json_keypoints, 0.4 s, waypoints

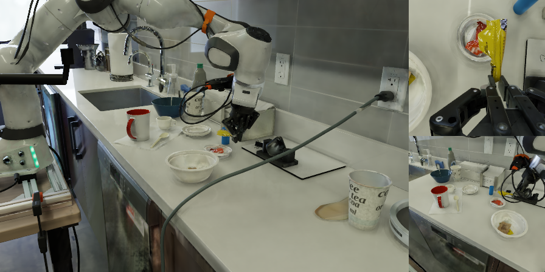R 571 -380 85, 8 34 -94, 99 8 11, 13. Camera -41 -1238 451, 47 82 -33, 87 -50 0
{"arm": {"points": [562.4, -420.5, 197.2, 555.1, -381.2, 82.9, 587.7, -378.7, 86.4]}}

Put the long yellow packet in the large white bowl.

{"arm": {"points": [407.9, -461.2, 214.6, 414.8, -437.9, 96.7, 434.7, -436.3, 99.9]}}
